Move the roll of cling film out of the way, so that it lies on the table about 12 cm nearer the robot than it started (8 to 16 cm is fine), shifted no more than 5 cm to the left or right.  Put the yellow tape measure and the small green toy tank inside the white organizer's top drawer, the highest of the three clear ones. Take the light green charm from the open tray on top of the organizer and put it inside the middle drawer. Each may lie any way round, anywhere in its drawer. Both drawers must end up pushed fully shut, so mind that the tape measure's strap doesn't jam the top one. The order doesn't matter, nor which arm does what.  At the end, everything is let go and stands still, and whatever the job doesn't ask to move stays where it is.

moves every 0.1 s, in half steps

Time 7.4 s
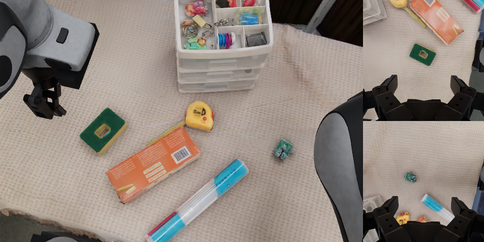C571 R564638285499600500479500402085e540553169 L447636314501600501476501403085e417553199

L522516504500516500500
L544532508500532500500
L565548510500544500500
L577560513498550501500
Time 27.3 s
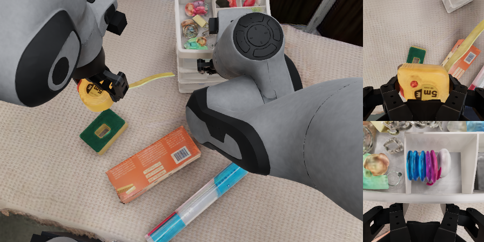C571 R522675345498594535600500506053e542550235 L457646319500600500591500458070e425549208

R499498502500498500508
R499498502500498500508
R499498490502498499508
R500498477502498499508
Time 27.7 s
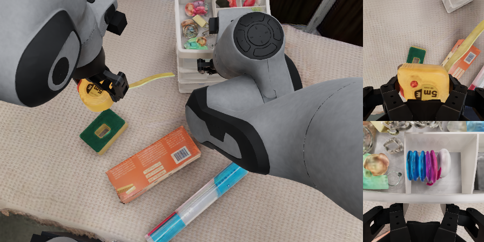C571 R522675345498594535600500506053e542550235 L457646319500600500591500458070e425549208

R503498451502498499508
R504498426502498499508
R505498401502498499508
R506498384502498499508
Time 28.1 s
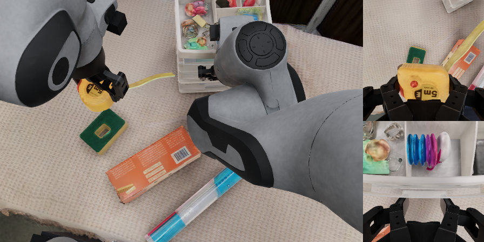C571 R522675340498594535600500506053e543549231 L457646319500600500591500458070e425549208

R507498379502500499508
R507498388502500499508
R505498401502500499508
R503498424504500501508
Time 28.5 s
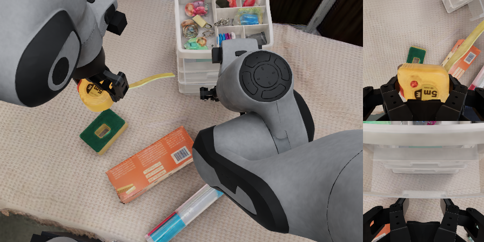C571 R523675328498594534600500506053e544546222 L457646319500600500591500458070e425549208

R503498437504500501508
R502498443504498501508
R502498448504500501508
R501498452504500501508
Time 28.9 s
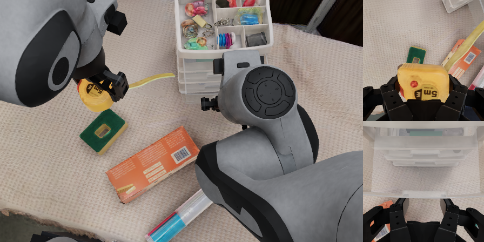C571 R523675322498594534600500506053e545546218 L457646319500600500591500458070e425549208

R501498454504500501508
R502498456504500501508
R501498458504500501508
R501498458504500501508
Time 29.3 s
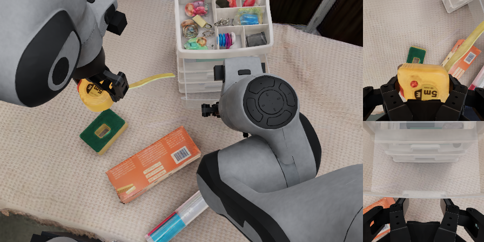C571 R523675319498594534600500506053e545545215 L457646319500600500591500458070e425549208

R500498465504500501508
R500498471504500501508
R499498475504500501508
R500498479504500501508
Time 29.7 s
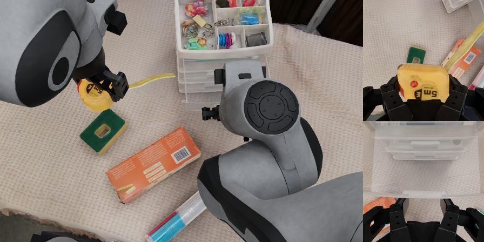C571 R524675318498594534600500506053e546545214 L457646319500600500591500458070e425549208

R500498479504500501508
R500498479504500501508
R499498482504500501508
R498498486502500501508
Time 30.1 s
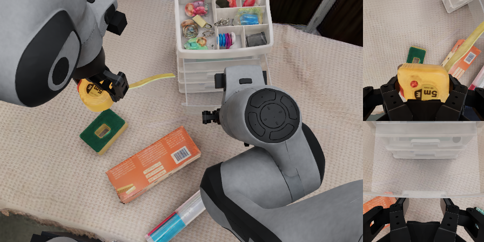C571 R524675316498594535600500506053e546545213 L457646319500600500591500458070e425549208

R498498492502500499508
R498498501500500500508
R497498505500500500508
R498498507500500500508
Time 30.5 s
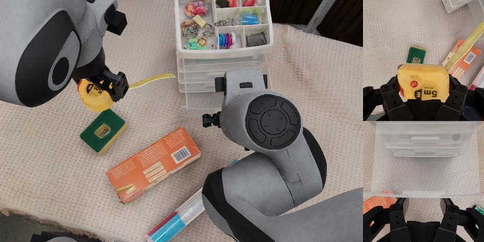C571 R524675314498593536600500506053e546545211 L457646319500600500591500458070e425549208

R498498507500500500508
R498498507500500500508
R498498507500500500508
R498498507500500500508
R498498507500500500508
R498498507500500500508
R498498507500500500496
R498496507
R497498505
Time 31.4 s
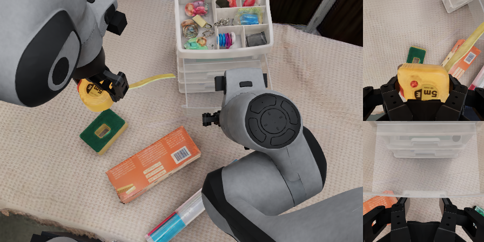C571 R524675315498593536600500506049e546545211 L457646319500600500591500458070e425549208

hold
R501506496
R502508493
R502506493498500501490
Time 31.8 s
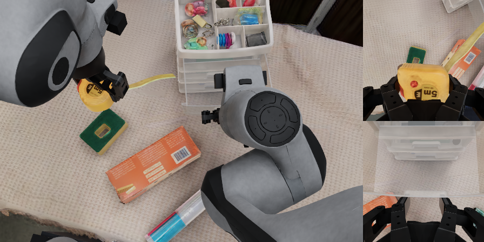C571 R523674316498593537600500507047e546545211 L457646319500600500591500458070e425549208

R502506493498500501490
R503500480496500499493
R504494470492500500500
R506482461483500499500
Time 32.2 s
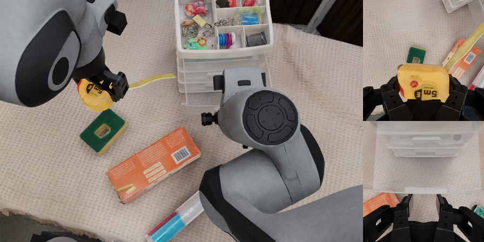C571 R523675314498594533600500506038e546545211 L457646319500600500591500458070e425549208

R506466457475498499500
R525456457468502499500
R543452463465508500500
R568464468470516502510
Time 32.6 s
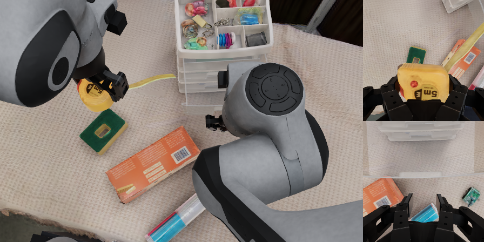C571 R527672308501599517600499502040e549545205 L457646319500600500591500458070e425549208

R586480473476522505510
R592494474483524505507
R593504478487528504505 L530498502500494500490
R590506481490532503505 L561498503500490500490
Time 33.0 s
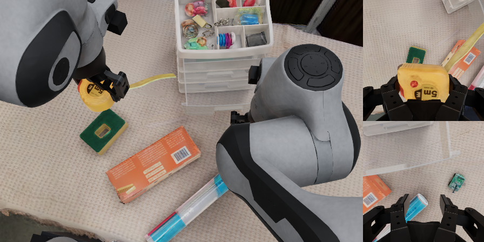C571 R539672305501600506599500489052e551545203 L458646319500600501591500459070e425549208

R579506486492530502500 L580498504500488500490
R572510490495534504500 L600498507498486499490
R569512493495538504500 L609498510495482497490
R563516495496538501500 L608498515495482495490
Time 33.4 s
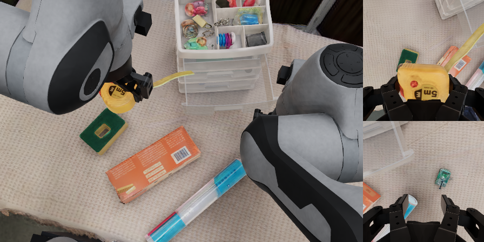C571 R550673303501600503596500473054e552545204 L469645318498600503594503466070e426548210

R563520496494538502507 L611500516495482495490
R566524498496540501507 L615502517495482495490
R563524501496538501505 L611502516492482494490
R555546503498532501500 L615502515492482494490
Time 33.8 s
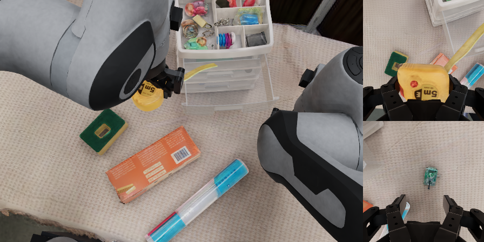C571 R557676302500600500591500459060e552545206 L481645319497600504596504473070e429547215

R543564506500526500500 L614502513492482494490
R534576509500522500500 L610502512492484494490
R525566507500516500500 L586504511492488494490
R519544507502510499500 L576504512492490494490
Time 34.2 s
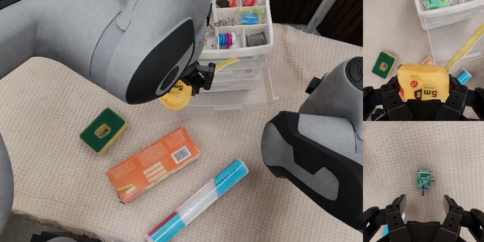C571 R562686301500600498587499450061e552545215 L495645319498600503598503482070e432546222

R513522511504508499500 L566504512493490496490
R512504513504506501500 L563504511493492496490
R510498512506506500500 L559504510493494496490
R510496512506504500500 L551504510493494498490
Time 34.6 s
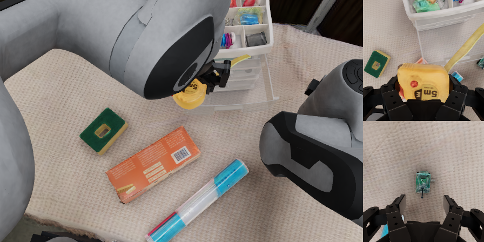C571 R562687302500600498586499449061e551546218 L501645319499600502599501486070e433545226

R511498509504504501500 L545504512495496497490
R510500505 L541502511495496497490
R507500502 L539502512
R504500501 L536502510496496499490
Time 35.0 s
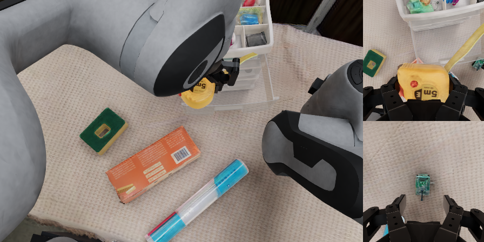C571 R563687303500600500585500447061e552546218 L504644320500600502599500488070e434545228

L534504511
L528504511
L524504510
L519504509
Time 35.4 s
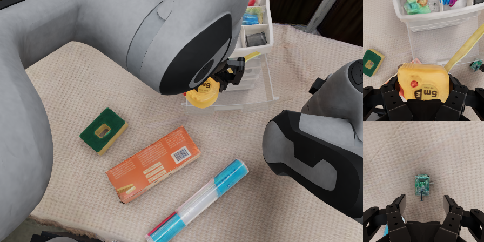C571 R564687303500600500585500447061e552546218 L507644320500600502599500490070e435545230

L517504510
L515504508
L508504506
L501502504
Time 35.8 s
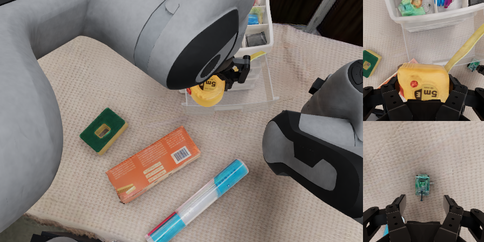C571 R564687303500600500585500447061e552546218 L509645321500600501599500489070e436545232

L496500501
L493496498
L495496495
L495496495
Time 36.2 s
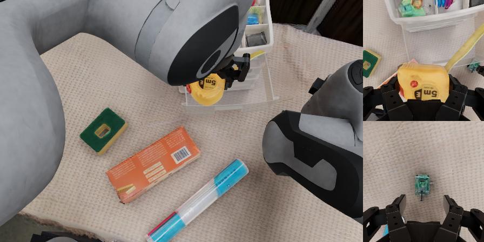C571 R564687303500600500585500447061e552546218 L509645321500600500599500490070e436545233

L496496495
L495498497
L495498497
L496496499
L496498499
L498498499
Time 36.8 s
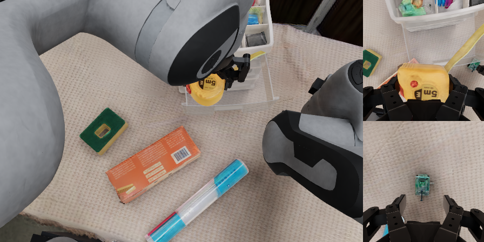C571 R563687303500600500585500447061e552546218 L509645321500600500599500490070e436545233

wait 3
L498502499
L498504499
L497532505499500513490
L496560514499500525490
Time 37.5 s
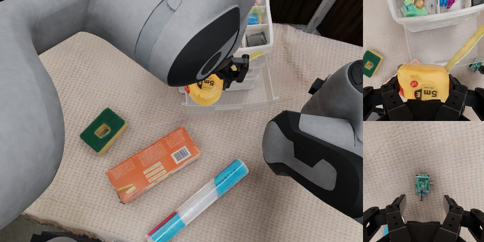C571 R563687303500600500585500447061e552546218 L508645321498600500599502489070e436545233

L502582522497498534490
L517596531493496535490
L534574553491496521490
L547550572492494509490
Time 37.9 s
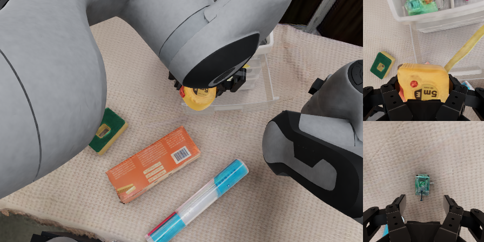C571 R563687302500600500585500447061e552546218 L506657324479598502597521488070e440547246

L551540575492494502490
L546538568494494500490
L542552546496496499490
L539564528496496499490
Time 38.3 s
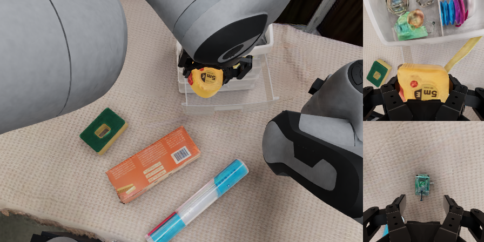C571 R563687302500600500585500447061e552546218 L510661332478598500597522489070e442550259

L537574514
L542578509
L540562507
L533542507
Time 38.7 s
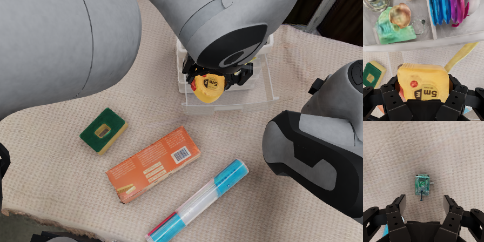C571 R563687303500600500585500447061e552546218 L511669332477597498597523489070e443553265

L528526511
L524516512
L524512512501498496514
L524514510501498496510
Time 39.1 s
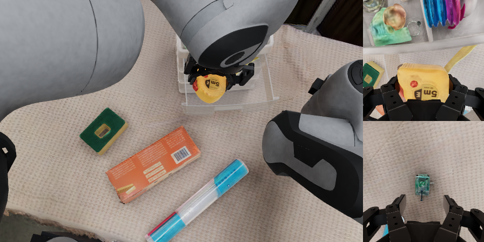C571 R563687303500600500585500447061e552546218 L513670333478598499597522489072e444554266

L519514507501498496510
L514514504
L509482502499498496500
L506450498498500494500
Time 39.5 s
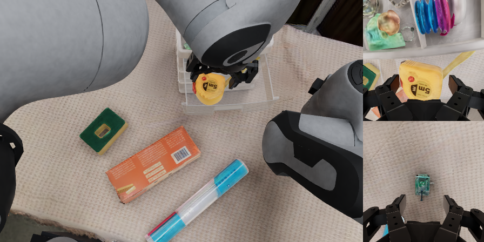C571 R563687303500600500585500447061e552546218 L515670335480598500597520490080e445554267

L505434496498500492500
L495414483497502490500
L481398470497504488500
L474402466497506490500
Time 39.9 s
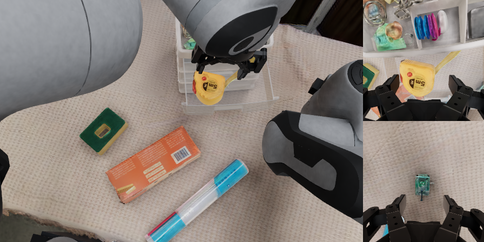C571 R563687303500600500585500447061e552546218 L518660336486599500599514491080e443552262

L451426443497512488500
L432454422497516488500
L416478401496518487500
L425492419499514490500
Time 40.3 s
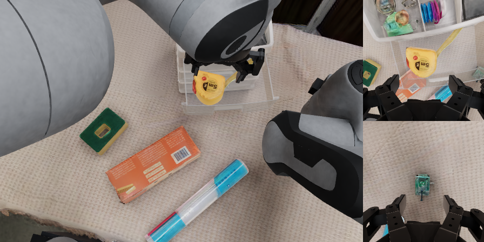C571 R563687303500600500585500447061e552546218 L514653328492600499598508484080e440548250

L423502418502518491500
L426510415502522491500
L425516405501526489500
L434514423504520491500
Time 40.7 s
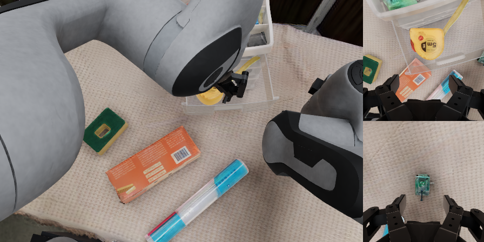C571 R563687303500600500585500447061e552546218 L508654318496600498597503475080e437546236

L440522421504524493500
L445530418504530493500
L450538412502534493500
R499520502500504500500 L451548408503538495500
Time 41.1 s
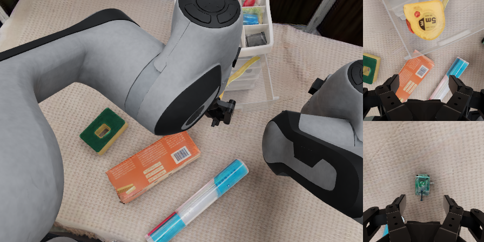C571 R563687303499600500585500447061e551546219 L503659308498600499592501462080e434545226

R495540504500506500500 L453554407503540495500
R495552504499508498500 L456550417503536497500
R495562504498506499500 L456552417503536497500
R495566505497506497500 L456552419503538497500
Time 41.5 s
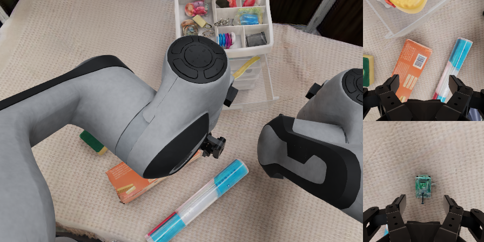C571 R563693302499600501583501444061e551547223 L500667296498600499583501445080e431546220

R496560507 L458548425503536495500
R498554507 L460552424501536496500
R498546509 L462554424503536497500
R498540509 L463554427503534497500
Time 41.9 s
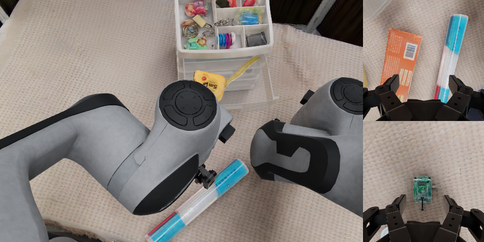C571 R562699302500600500582500443061e550549231 L498675285499600499572500431080e429546217

R499530511 L468538447503524497500
R501526512 L477534457503516497500
R501522512 L488528466503510497500
R501522512 L495528468503508497500
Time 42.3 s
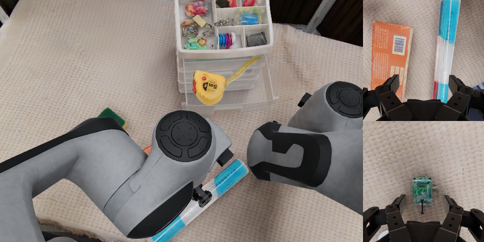C571 R562702302500600500582500443061e549550234 L498679279499600500566500425080e428546217

R501520512 L496530470
R501520512 L494530473
R504518513 L493528477
R504516513 L492526479
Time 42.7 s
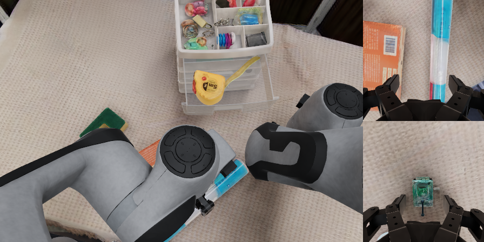C571 R562704302500600500582500443061e549550235 L500682276500600500564500423080e429546218

R504516513 L493524481
R503516512 L493524481500498500500
R503516512 L493524481
R505514511 L489520484
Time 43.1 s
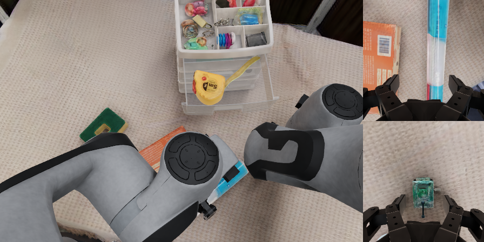C571 R561705302500600500582500443061e549551236 L501684274500600500563500423080e430546220

R505512511 L488514487
R505510511 L485510492
R505508511 L486508494
R505508511 L486508494
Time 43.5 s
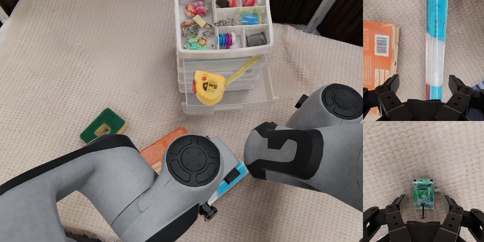C571 R562705302500600500582500443061e548551237 L501685273500600500563500423080e431546220

R505508509 L486508494
R504508505 L484506496
R503504503 L485504500
L488500503
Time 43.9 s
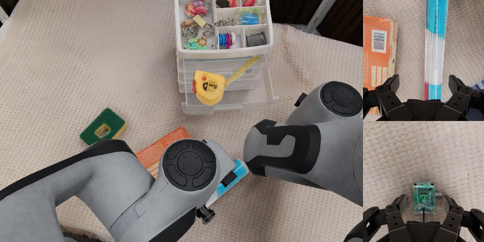C571 R562706303501600500582499443061e548552239 L500686272500600499564499423080e431546220

L493496506
L496494507
R499498496 L498494507
R497498497 L499496502
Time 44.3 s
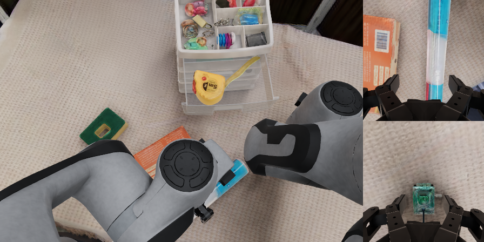C571 R562706304501600500582499443061e548552239 L499686273500600501565500424080e431546219

R497498497
R499498496
R499498496
R499498496
R499498496
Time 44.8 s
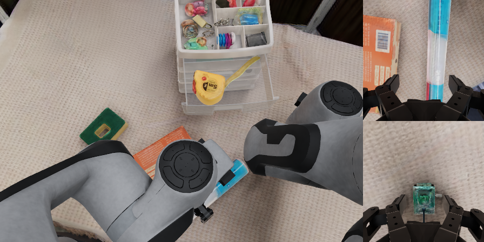C571 R562706304501600500582499443061e548552239 L499686273500600501565501424080e430546219

R499498496501502502460
R499498496501502502460
R499498496500500500460
R499496498500500500460
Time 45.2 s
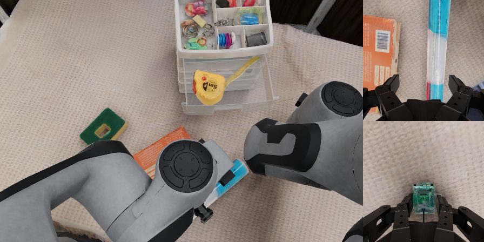C571 R562706303500600500582500443034e548552239 L499686273500600501564500423080e430546219

R499496498500500500463
R499498498500500500469
R499498498500500500469
R500496500500500500469
hold
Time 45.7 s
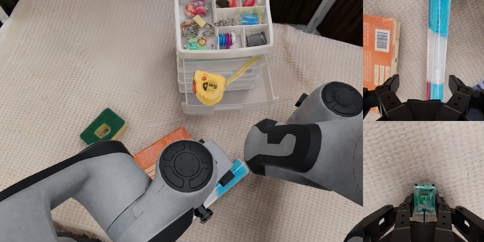C571 R562706303500600500582500443031e548552239 L499686273500600500564500423080e430546219

hold
hold
hold
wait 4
R502470499
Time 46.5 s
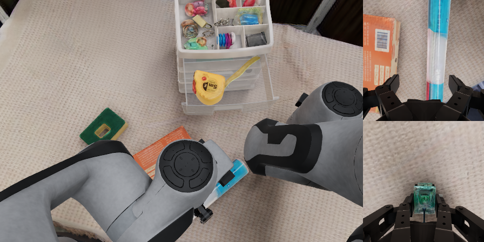C571 R562706303500600500582500443031e549551238 L499686273500600500564500423080e430546219

R505440496
R506436498
R502418499502502499490
R499410496502500499490
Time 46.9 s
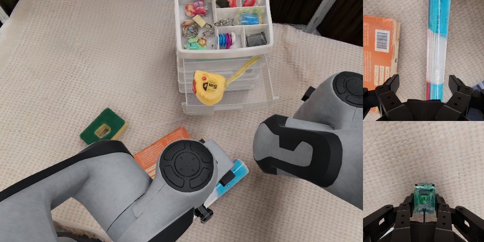C571 R564697303500600499583499445031e550548229 L499686273500600500564500423080e430546219

R496420495
R495416495502496501490
R495412497502494501490
R495410497502490499490
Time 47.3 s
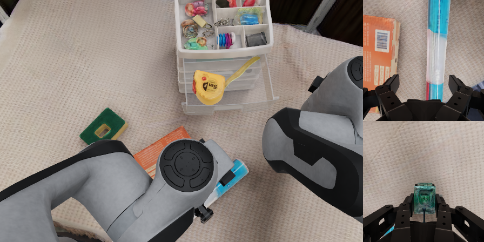C571 R563686303500600499585500447031e551546218 L499686273500600500564500423080e430546219

R495404504502486499490 L512508497
R496400507502482499490 L523514491
R495396512502478499490 L534522488
R495424512502482499490 L530522489
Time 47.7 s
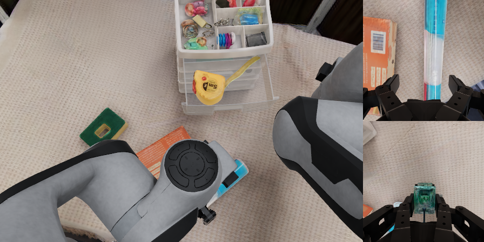C571 R563671303500600499589500454031e553545204 L501687271500600499564499423080e432546220

R483428521502478499490 L533528491502500499500
R473430529502474499490 L533532493
R465424537499470498490 L535538492
R451430554499468498490 L529544494
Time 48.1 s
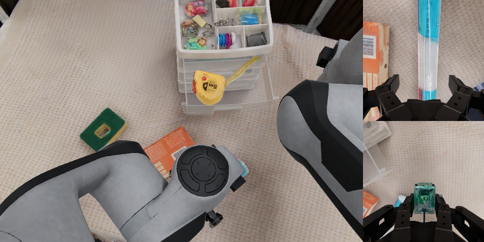C571 R560660305500600500594500465031e553545199 L504690270499600499563500422080e436546226

R441440565500468500490 L524548495
R433452573500468500490 L517550495
R427474579498470501490 L515550496
R422490585498470501490 L515548494
